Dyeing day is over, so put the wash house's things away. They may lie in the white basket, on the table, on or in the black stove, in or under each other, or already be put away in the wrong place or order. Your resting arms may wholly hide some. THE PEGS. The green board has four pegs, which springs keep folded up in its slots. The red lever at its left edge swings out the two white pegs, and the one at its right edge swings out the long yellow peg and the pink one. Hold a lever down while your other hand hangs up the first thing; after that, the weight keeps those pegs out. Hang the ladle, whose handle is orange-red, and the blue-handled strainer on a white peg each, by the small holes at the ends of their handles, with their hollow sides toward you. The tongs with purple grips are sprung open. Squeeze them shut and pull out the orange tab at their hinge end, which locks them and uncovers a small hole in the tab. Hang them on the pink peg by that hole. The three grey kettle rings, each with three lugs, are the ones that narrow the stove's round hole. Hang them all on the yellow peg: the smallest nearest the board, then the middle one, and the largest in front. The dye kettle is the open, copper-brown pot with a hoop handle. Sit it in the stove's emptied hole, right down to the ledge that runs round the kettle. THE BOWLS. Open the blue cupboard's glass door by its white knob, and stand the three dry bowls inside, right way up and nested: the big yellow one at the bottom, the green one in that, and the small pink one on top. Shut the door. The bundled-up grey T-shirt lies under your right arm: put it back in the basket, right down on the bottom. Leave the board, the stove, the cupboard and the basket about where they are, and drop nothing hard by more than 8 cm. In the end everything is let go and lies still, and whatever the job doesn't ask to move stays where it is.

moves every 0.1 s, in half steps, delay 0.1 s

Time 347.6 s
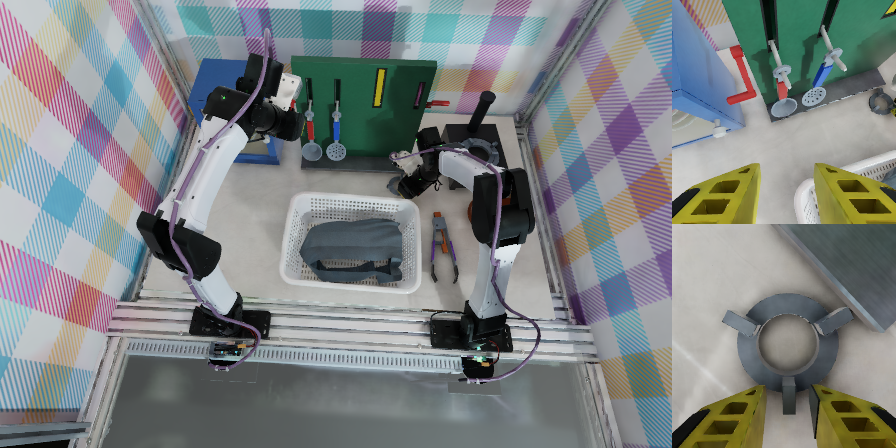C562 R556730402479595522572500569028 L478657398525577558592498462033

R541384474506502506500 L631504469483532515500
R557374477510508507500 L622538464481534519500
R567376477512510509500 L616562466479534521500
R569380472514512509500 L598598467475534525500
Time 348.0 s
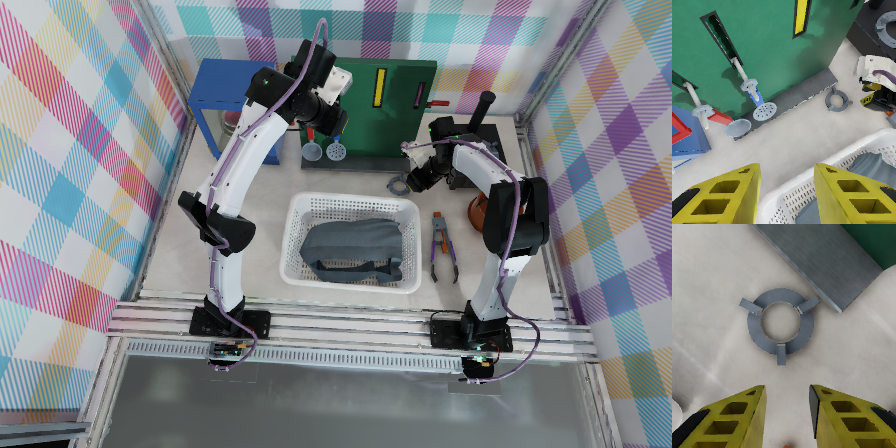C562 R561716401477594527574499567028 L502654395534580550583499444033

R569378470518514509500 L591616469475536527500
R567370477528520509500 L587630472475540525500
R567362483536526508500 L593628475479546521500
R564352491549536510500 L604616491489552511500
